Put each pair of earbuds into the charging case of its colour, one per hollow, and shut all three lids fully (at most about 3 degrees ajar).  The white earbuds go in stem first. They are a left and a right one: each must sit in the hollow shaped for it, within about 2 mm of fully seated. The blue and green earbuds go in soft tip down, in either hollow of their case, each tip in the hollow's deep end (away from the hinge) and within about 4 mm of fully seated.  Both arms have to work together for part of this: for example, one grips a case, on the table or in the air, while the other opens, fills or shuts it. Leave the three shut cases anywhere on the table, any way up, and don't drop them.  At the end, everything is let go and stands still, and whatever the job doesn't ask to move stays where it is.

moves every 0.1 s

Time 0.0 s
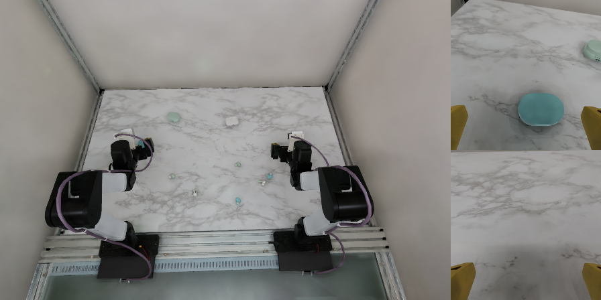C560 R571724383497551586600502502094 L412719384487544589598495517094

R495504500495499501495
R489508499491498501495
R483511498484497502490
R477508499482496503490
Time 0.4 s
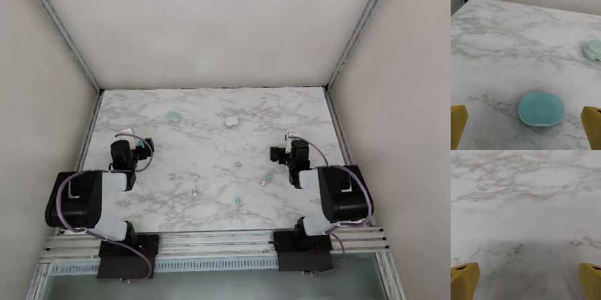C560 R568728381495560580600503504085 L412719384487544589598495517094

R475505495479496503490
R476506487477496502490
R477505478475496501490
R478501473474497500490
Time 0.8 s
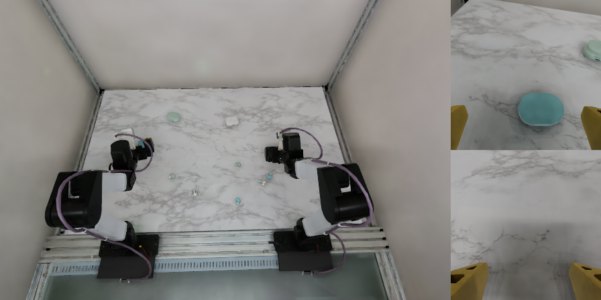C560 R560730379491577564600504509070 L412719384487544589598495517094

R480495468474497500490
R482492465474497499490
R485489458474498498490
R487487453473498497490
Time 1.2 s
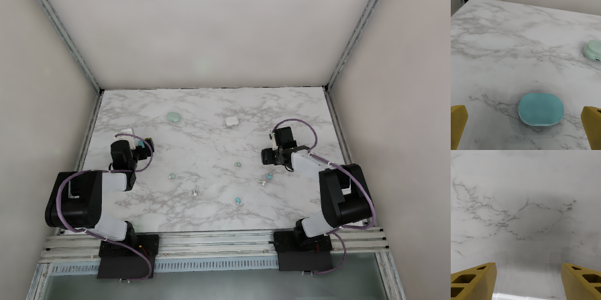C560 R554729371491590543599505512055 L412719384487544589598495517094

R490485452475498496490
R494485455477499496490
R497486460481499496490
R499487468485500497493
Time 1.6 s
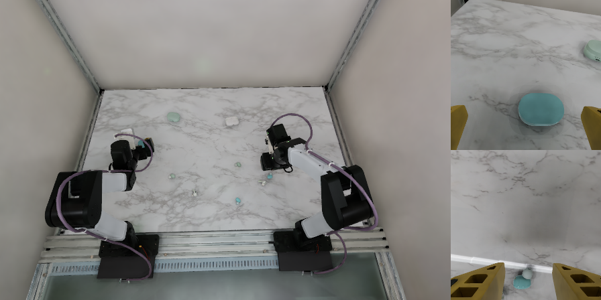C560 R552726360494597524599503514042 L412719384487544589598495517094

R499492475489500498500
R499495481492501499500
R498497485494500499500
R498499487495500499500
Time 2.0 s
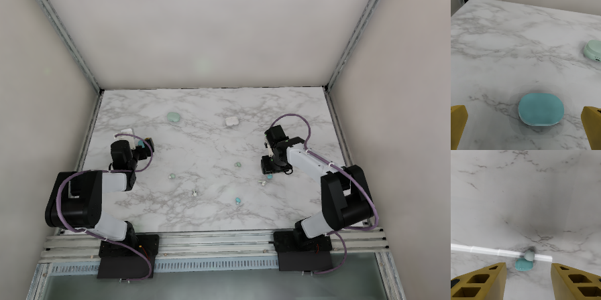C560 R552726356495598517599502515040 L412719384487544589598495517094

R499500488495500499500
R499502487494500499500
R500504486494500499500
R500505485493500499500
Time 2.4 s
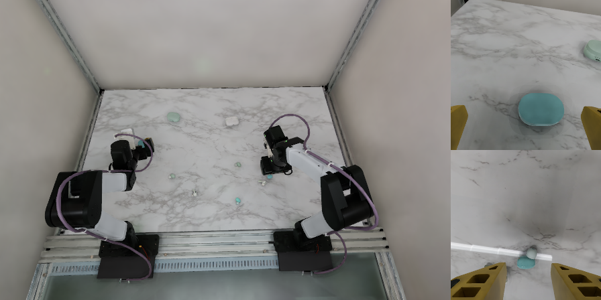C560 R551727356495598517599502515040 L412719384487544589598495517094

R500505486494500499500
R501505486494501499500
R501505486494501499500
R501505486494501499500
R501505486494500499500
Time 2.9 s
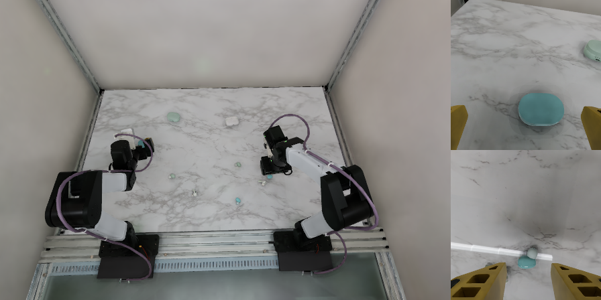C560 R551727355495599516599502515040 L412719384487544589598495517094

R501505486494500498500
R501504488494500499500
R501503491496500499500
R501502495
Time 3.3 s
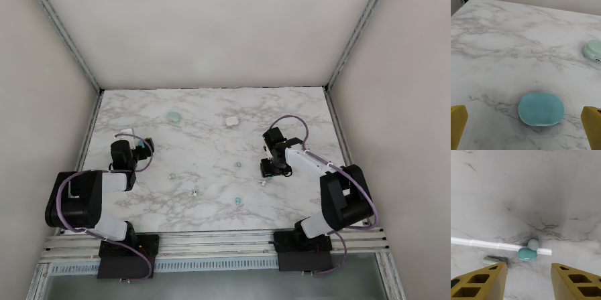C560 R552728352497599512599501515040 L412719384487544589598495517094

R500501498
hold
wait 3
R499506502
R499510503501501500500
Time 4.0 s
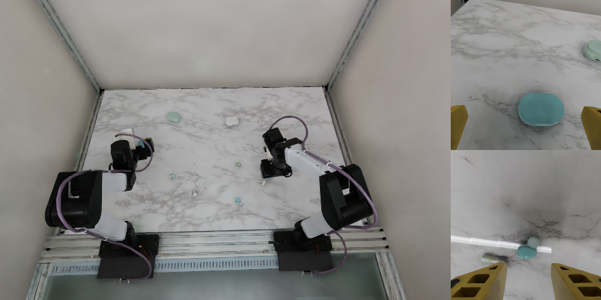C560 R552729351497599510599501515040 L412719384487544589598495517094

R499514504
R498511506503502500500
R497508510505502501500
R497507512505501501500
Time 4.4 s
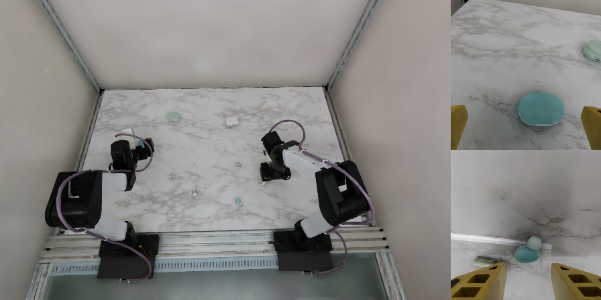C560 R552733350498600508599501513040 L412719384487544589598495517094

R498508512505501501500
R499508511504501501500
R499506510504501501500
R499503510505501501500
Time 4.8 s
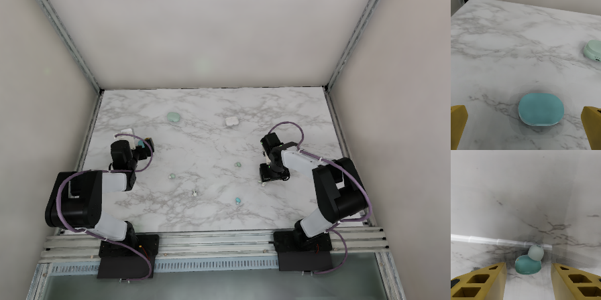C560 R552735350498600508599501513040 L412719384487544589598495517094

R499501510505501501500
R499500509504501501500
R499500509504501501500
R499500509504501501500
R499500509504501501500
R499500509504501501500
R499500509504501501500
R499500509504500501500
R499500509504501501500
R499500509504501501500
R499500509504501501500
R499500509504501501500
R499500509504500501495
R499500509504501501495
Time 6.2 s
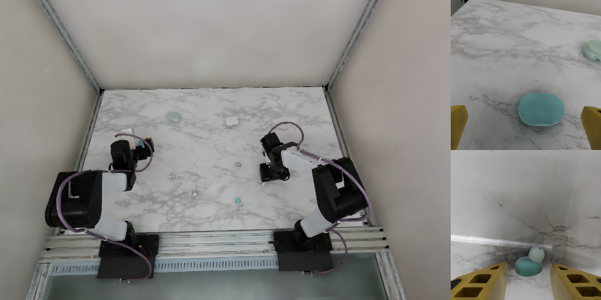C560 R552735351498600508599501513037 L412719384487544589598495517094

R500500509504501501490
R500500508504501500490
R500500506503500500490
R501500504502500500490
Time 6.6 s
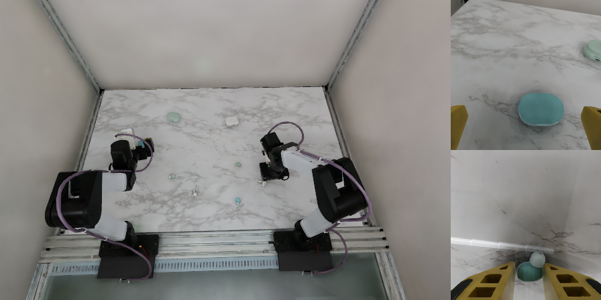C560 R551735352497599510599502513025 L412719384487544589598495517094

R501500503502500500490
R501500502501500499490
R500500501500500499490
R501500501500500499495
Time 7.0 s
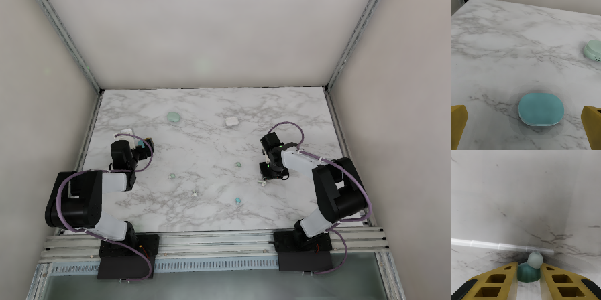C560 R551735352497599511599502513020 L412719384487544589598495517094

R501500501500500500495
R501500501500500500495
R501500501500500499505
R497488505
R494475510
R486469520
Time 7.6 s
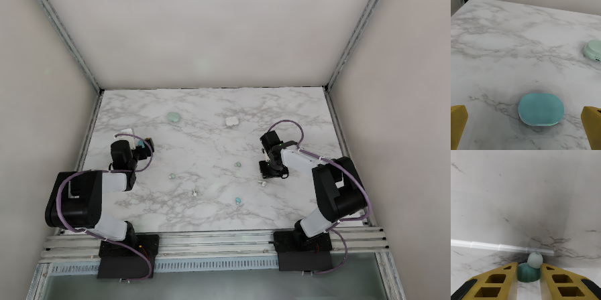C560 R550734354497599512599502513020 L412719384487544589598495517094

R479467527
R475472526498499499500
R475479521496500499500
R474482520495500498500
